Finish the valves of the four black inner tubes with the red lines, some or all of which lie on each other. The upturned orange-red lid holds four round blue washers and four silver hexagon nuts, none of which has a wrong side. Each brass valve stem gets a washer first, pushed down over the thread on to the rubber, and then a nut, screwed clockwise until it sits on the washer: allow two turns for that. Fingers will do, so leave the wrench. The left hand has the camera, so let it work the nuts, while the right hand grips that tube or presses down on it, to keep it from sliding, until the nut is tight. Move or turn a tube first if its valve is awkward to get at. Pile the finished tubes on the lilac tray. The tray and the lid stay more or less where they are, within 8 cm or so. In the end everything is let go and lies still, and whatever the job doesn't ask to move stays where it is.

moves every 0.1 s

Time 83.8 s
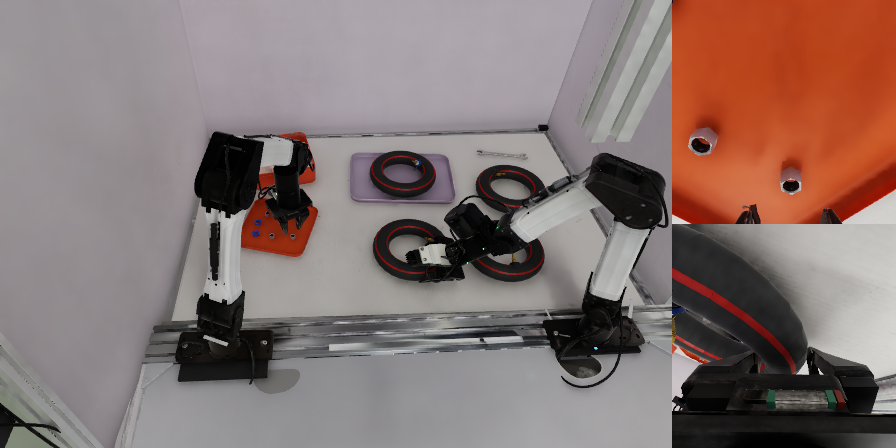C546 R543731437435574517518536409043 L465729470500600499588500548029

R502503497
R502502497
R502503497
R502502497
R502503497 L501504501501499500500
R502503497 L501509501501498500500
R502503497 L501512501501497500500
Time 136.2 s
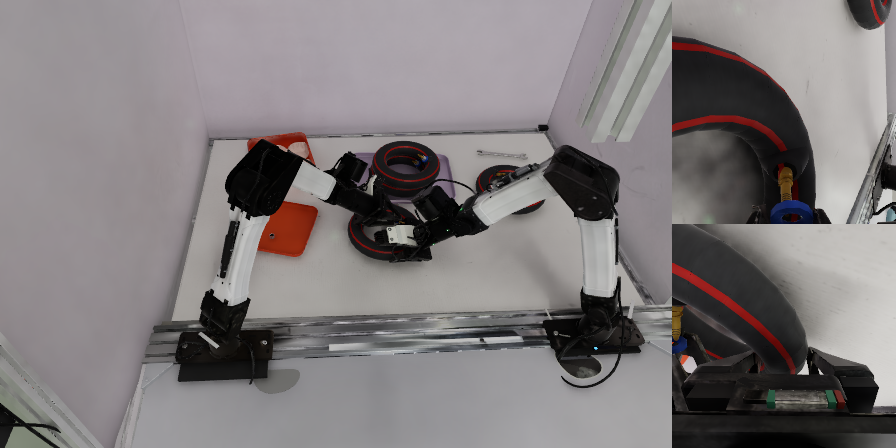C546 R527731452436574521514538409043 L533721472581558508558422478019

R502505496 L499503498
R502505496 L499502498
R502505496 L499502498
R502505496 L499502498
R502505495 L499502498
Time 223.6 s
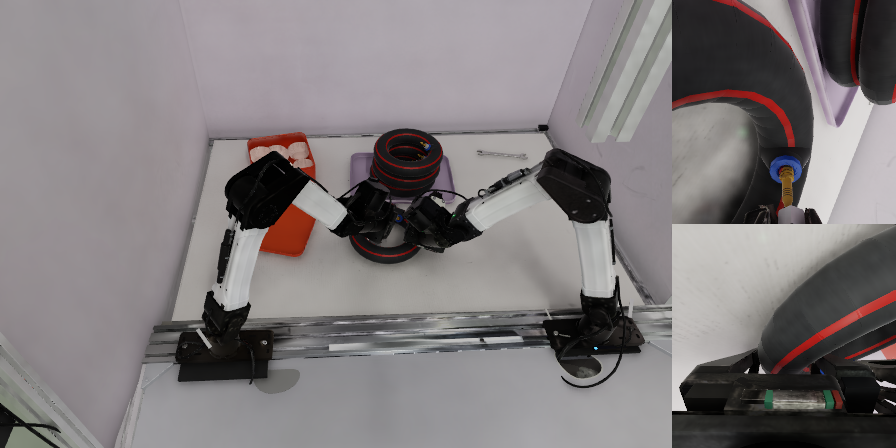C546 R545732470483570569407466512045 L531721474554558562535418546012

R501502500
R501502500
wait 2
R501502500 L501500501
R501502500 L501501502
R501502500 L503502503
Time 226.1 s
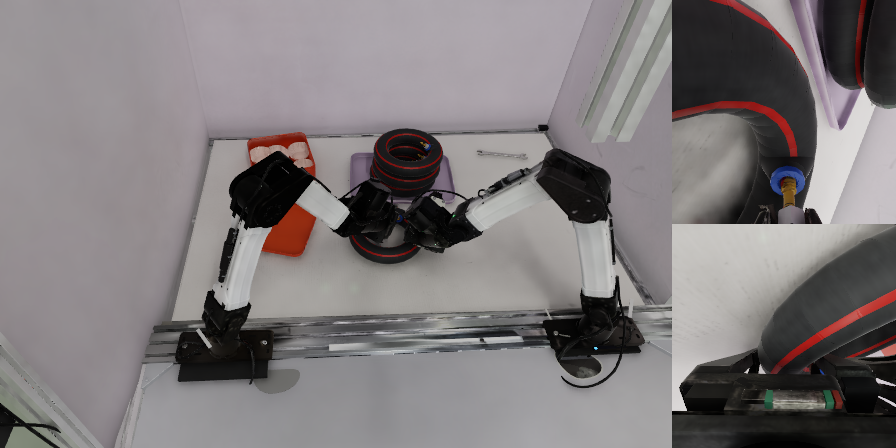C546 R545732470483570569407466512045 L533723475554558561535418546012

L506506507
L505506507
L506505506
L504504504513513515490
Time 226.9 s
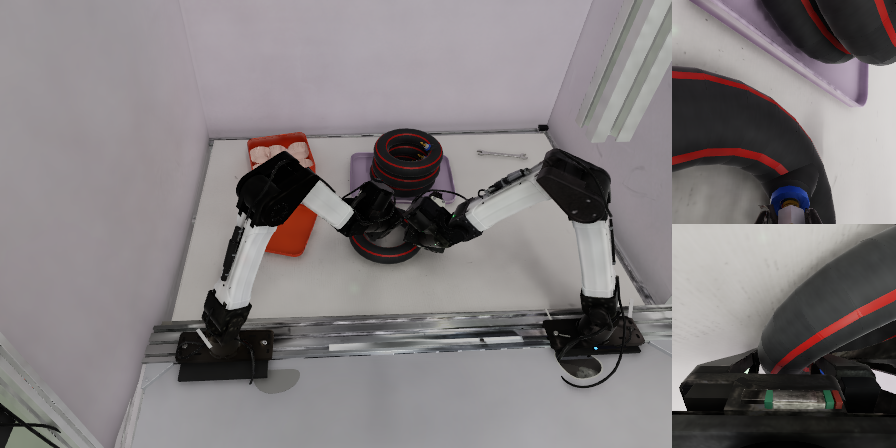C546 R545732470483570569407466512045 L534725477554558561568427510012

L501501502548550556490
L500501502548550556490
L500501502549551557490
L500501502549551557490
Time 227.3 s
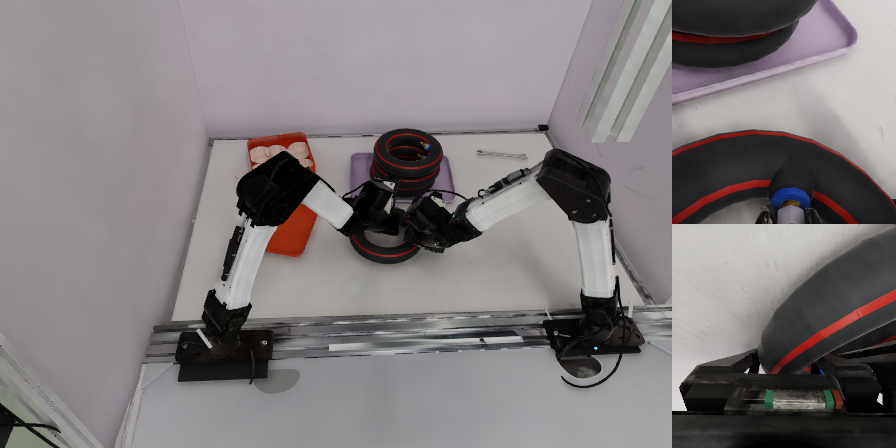C546 R545732470483570569407466512045 L534726478554558561581485443012

L500500502549551557490
L500500501536537542490
L499499500523524527490
L499499499498498499521
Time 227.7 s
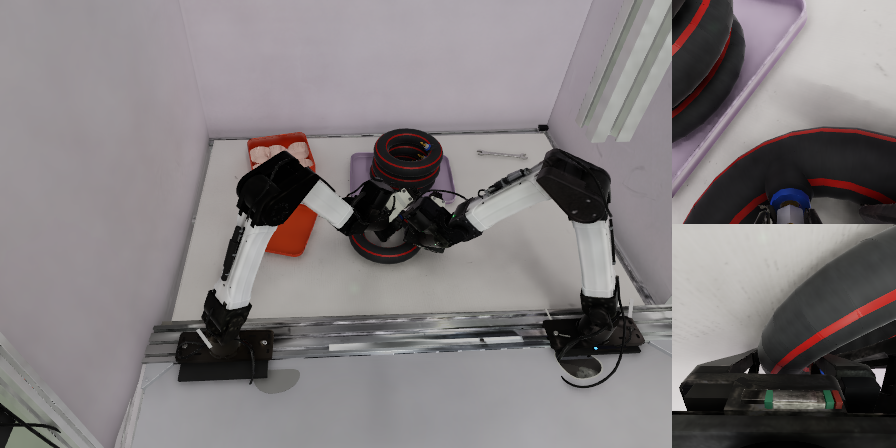C546 R545732470483570569407466512045 L534726478554558561554533422012

L499498499479479476521
L499498499465464459519
L499498499457455450500
L499498499453451445500
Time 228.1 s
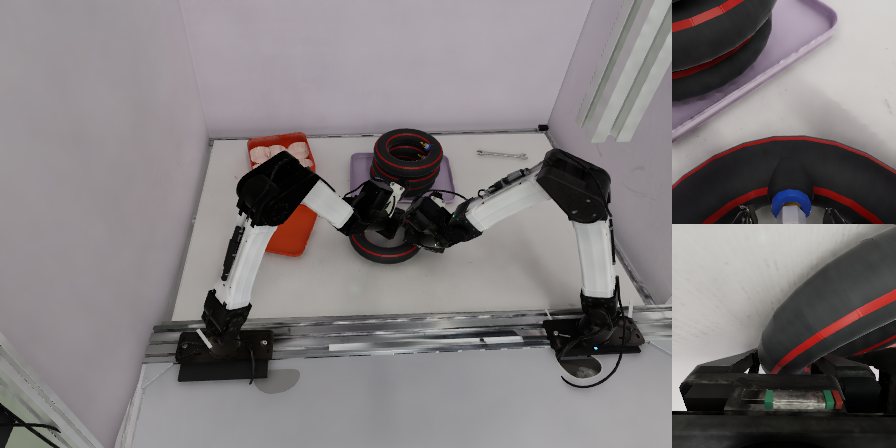C546 R545732470483570569407466512045 L534726478554558561578495437031

L498498499451449443500
L498498498450448442500
L498498498449447441500
L498499497448446440500
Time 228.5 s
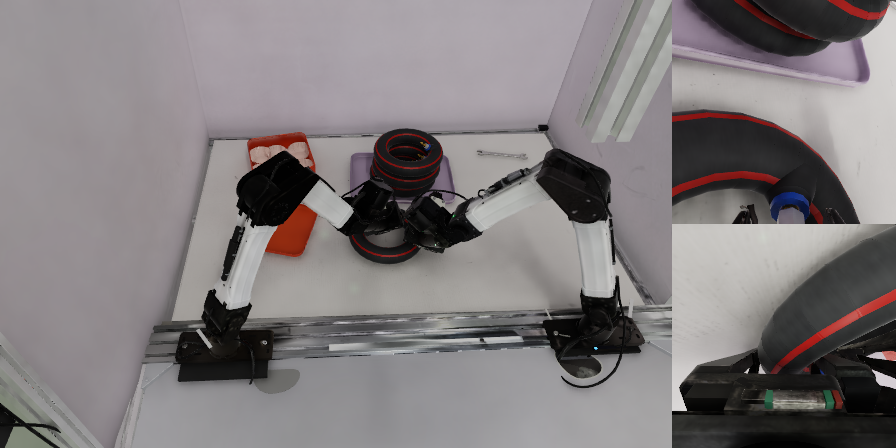C546 R545732470483570569407466512045 L534725478554558562578438490031

L498499497448446439500
L499499497460458454494
L500500497472471468494
L500500497496497496477
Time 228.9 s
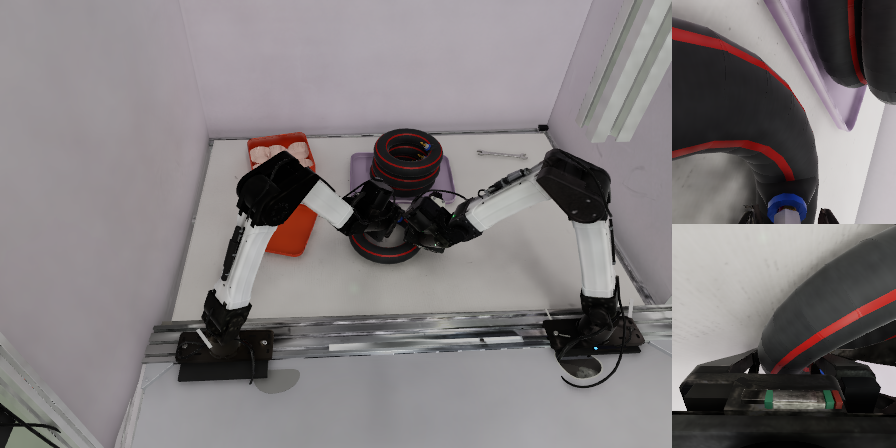C546 R545732470483570569407466512045 L534725478554558562545419537022

L500501498517518520481
L500501498532534538489
L501500498541543548500
L502500499545547553500
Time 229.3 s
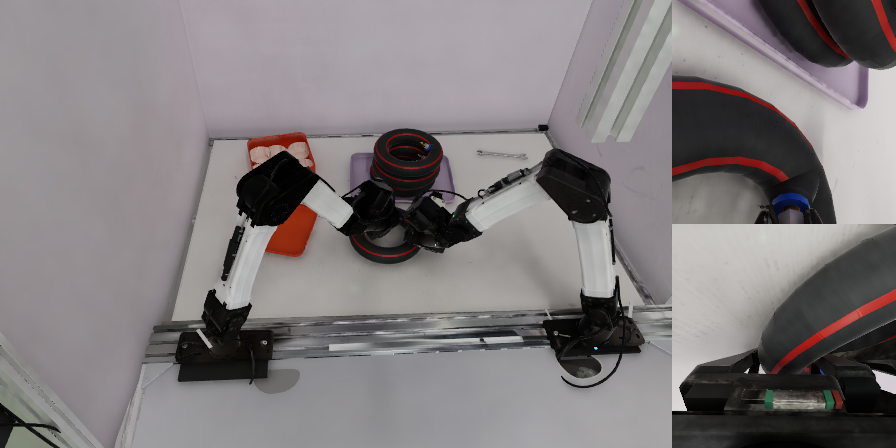C546 R545732470483570569407466512045 L534725478554558562572431502012

L501501499547549555500
L502501499548550556490
L502502499548551557490
L501502499549551558490
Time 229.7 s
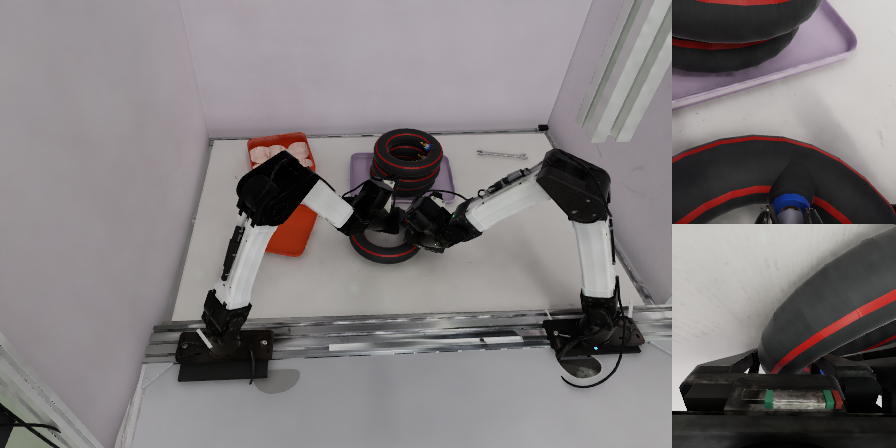C546 R545732470483570569407466512045 L535725478554557562581485443012

L501503500549551558490
L499502499536537543490
L498501498522524528490
L498500498495495496521
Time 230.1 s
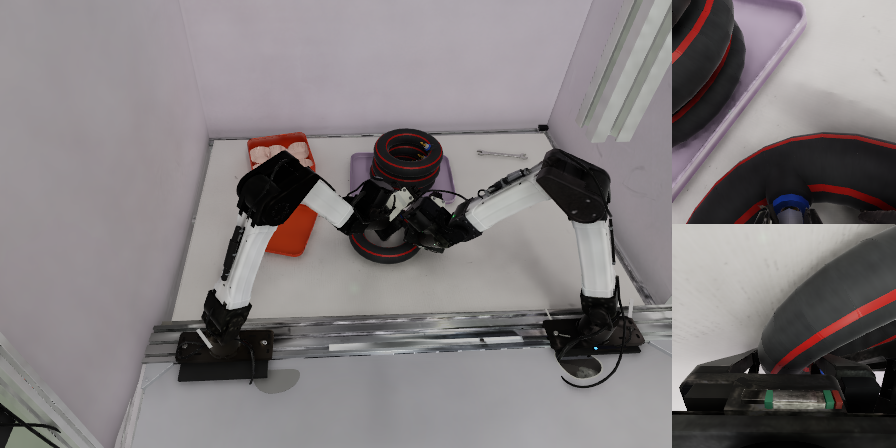C546 R545732470483570569407466512045 L535725478555557561553533422012

L498500498472472470521
L497500498455454449519
L497500497445444438500
L497500497440439432500
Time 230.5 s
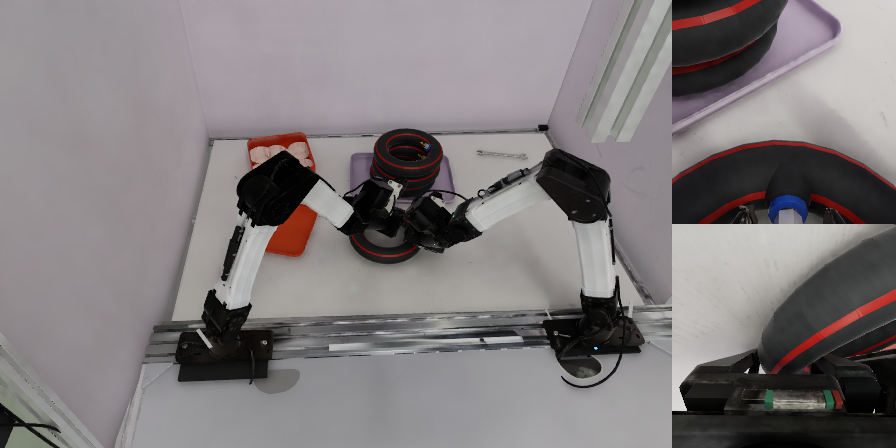C546 R545732470483570569407466512045 L535725478555557561580487441031

L497500497436434428500
L497500497432430423500
L496501496428426418500
L497501497441439433493
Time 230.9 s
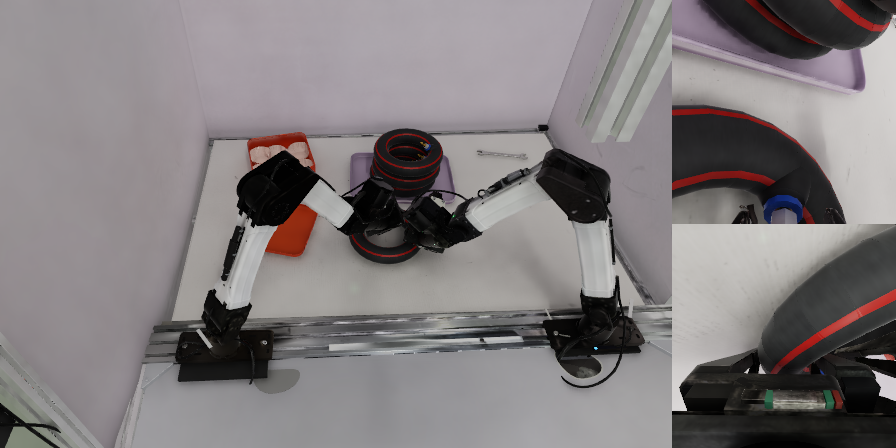C546 R545732470483570569407466512045 L535725478555557561574433497031

L497502497453451447493
L498503497478478477477
L498503497504504506482
L499502498526526530489
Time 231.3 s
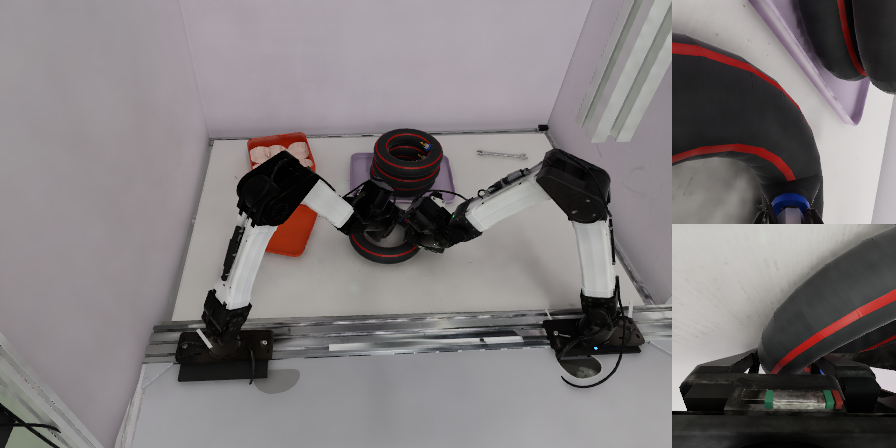C546 R545732470483570569407466512045 L534725478554558561557422525013

L501500498538539543495
L501500498544545550495
L501501499547548554495
L501501499548550555490
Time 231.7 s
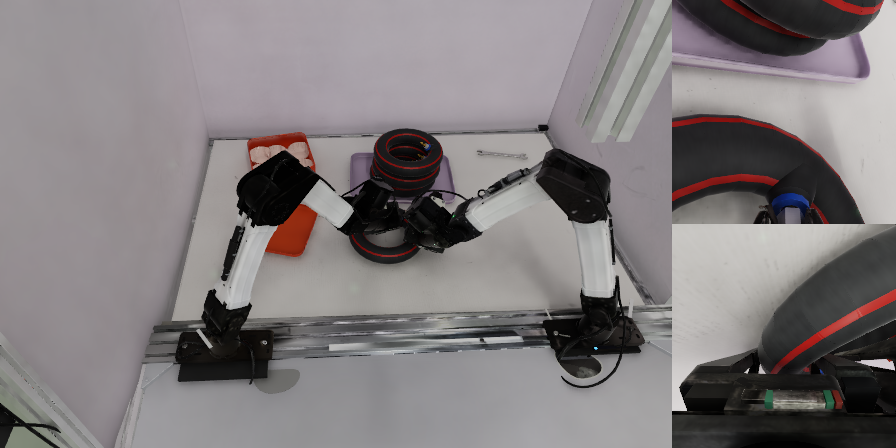C546 R545732470483570569407466512045 L534725478554558561584454470013

L501501499548550556490
L501502499549551557490
L501502500549551557490
L500501499536537543490
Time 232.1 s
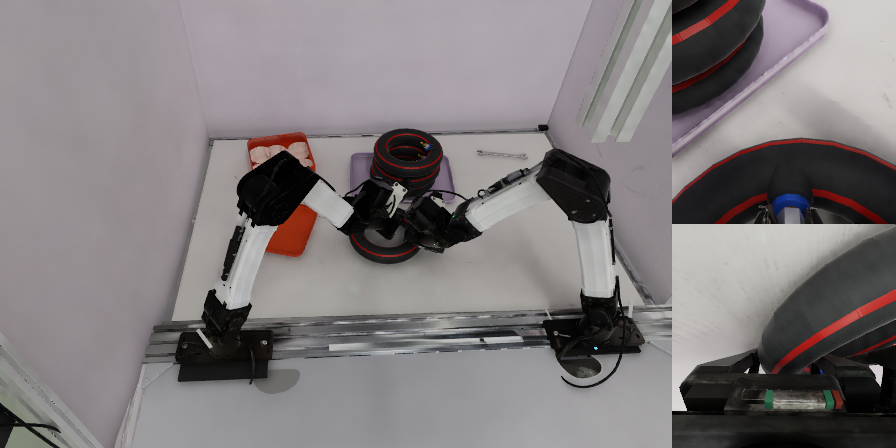C546 R545732470483570569407466512045 L535725478554557561565518426013

L498500497523524528490
L498500497495495495520
L498500498473472469520
L498500498455454449518
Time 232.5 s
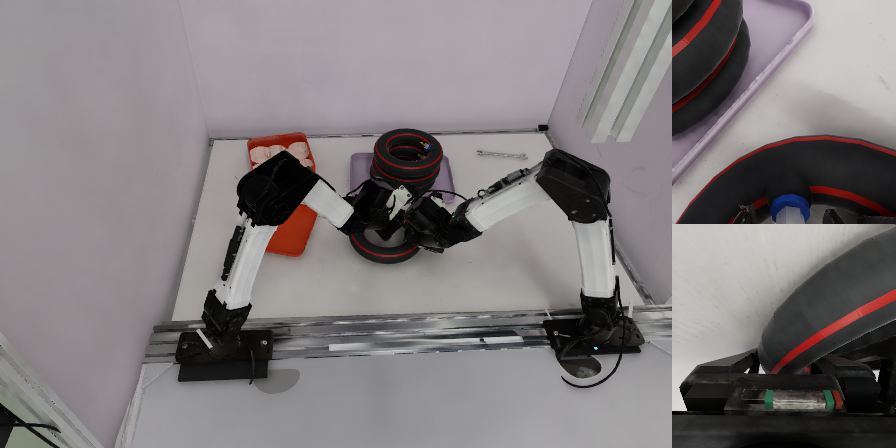C546 R545732470483570570407466512045 L535725478554557561564518426031

L498500497446444438500
L498500497441439432500
L498500497437434427500
L497501497432430423500
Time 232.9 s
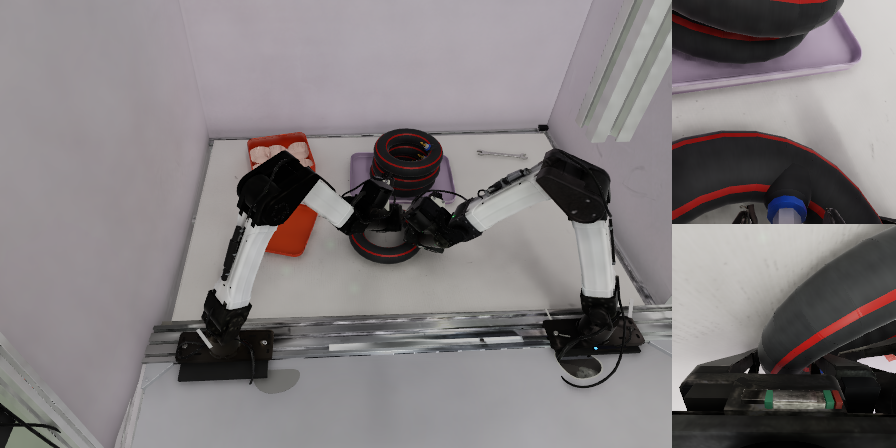C546 R545732470483570570407466512045 L535725478554557561584456467031

L497501497428426418500
L497501497441439433500
L497501497453451447500
L497502496466464461500
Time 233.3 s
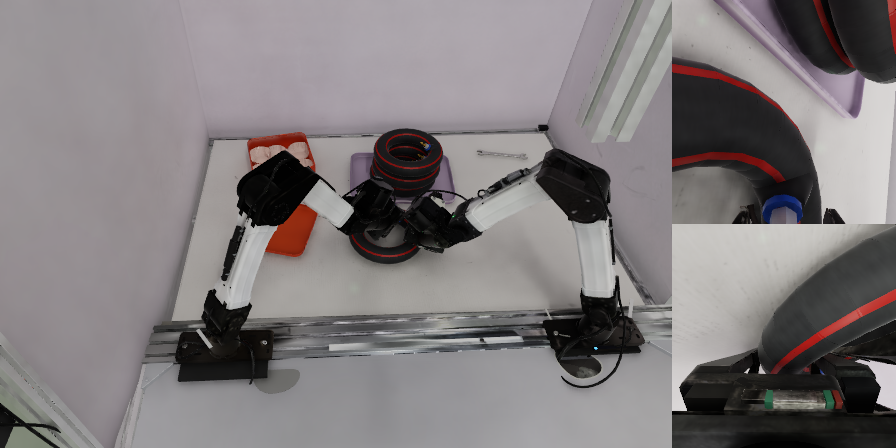C546 R545732470483570570407466512045 L535725479554557561554420527031

L497502496478477476500
L497502497488487487500
L497502497493492494500
L497502496496495497500
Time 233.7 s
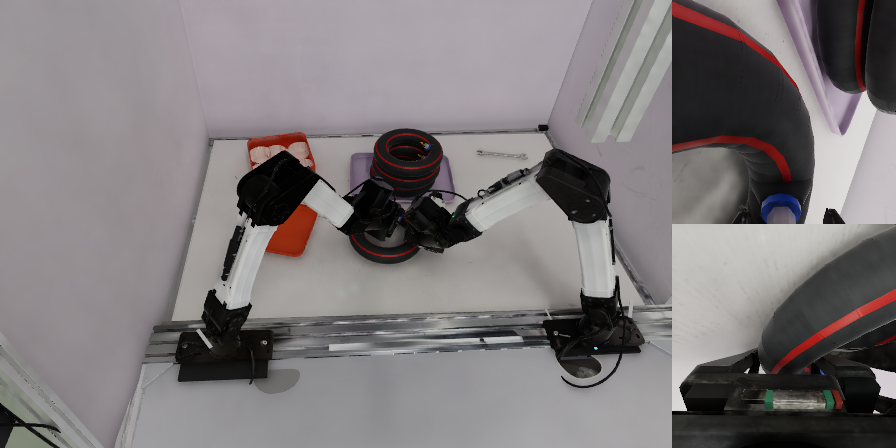C546 R545732470483570570407466512045 L535725479554557561537418543031

L497502496497496498500
L496502497498497499500
L497502497
L497502496
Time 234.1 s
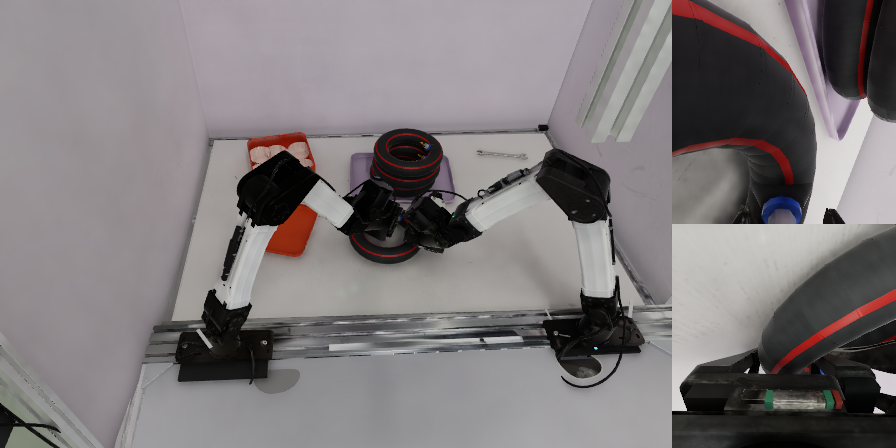C546 R545732470483570570407466512045 L534725479554557562534418546031

L498502496
L499500497
L501498498
L501496500
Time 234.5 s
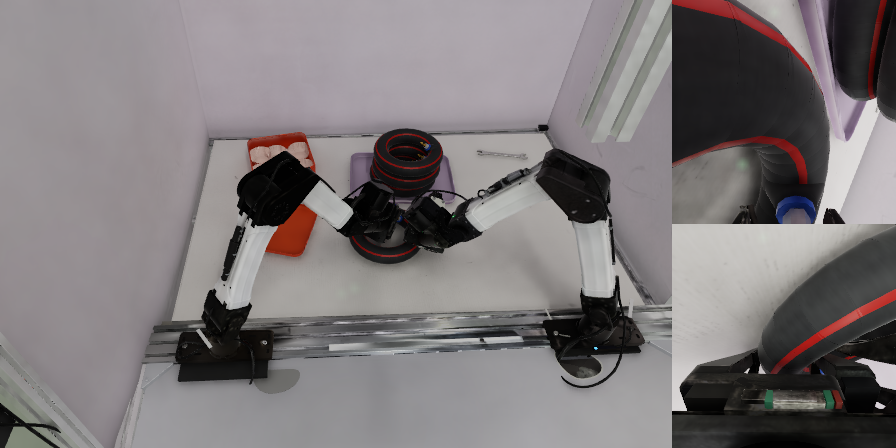C546 R545732470483570570407466512045 L534726478553558562535419547031

L501496500
L501496500
L501497500
L500498500
hold
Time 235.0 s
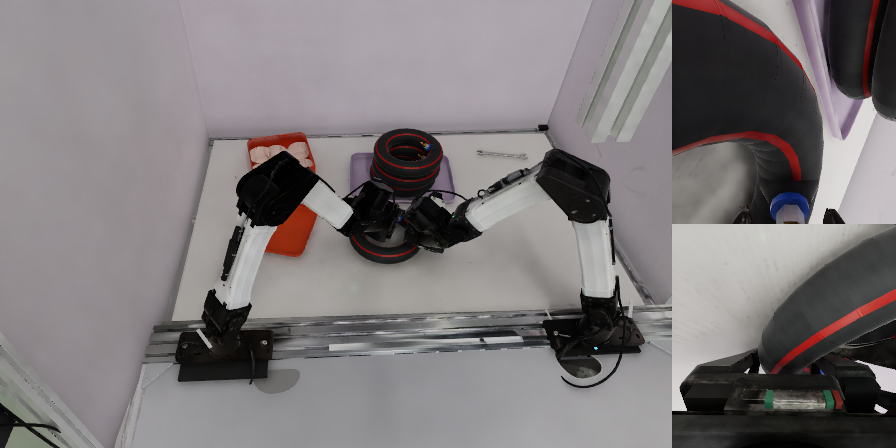C546 R545732470483570570407466512045 L534725478553558562534419547031

hold
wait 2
L502501500500501501494
L504501499500501501494
L504501499513514516477
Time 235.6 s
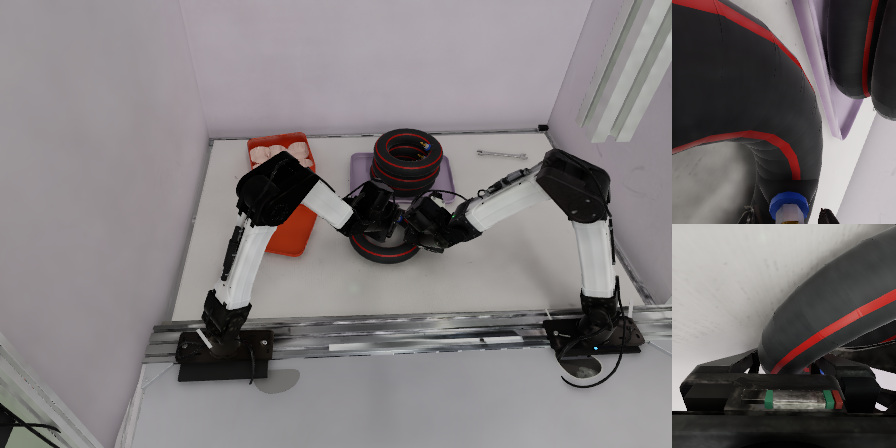C546 R545732470483570570407466512045 L534725478553558562536418546023

L504501500526528531481
L503501501537539544488
L503501501543545551495
L503501501546549554495
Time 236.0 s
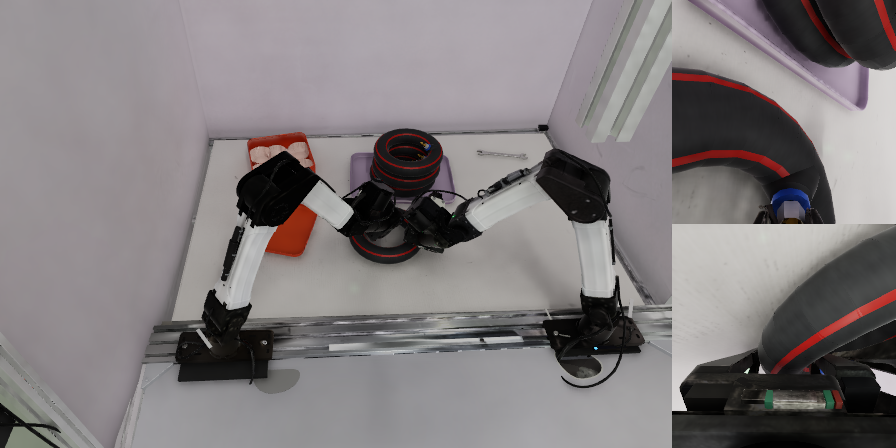C546 R545732470483570570407466512045 L534725478553558562572431503013

L503501501547551556495
L503502501548551557490
L503502502548552558490
L503502502548552558490
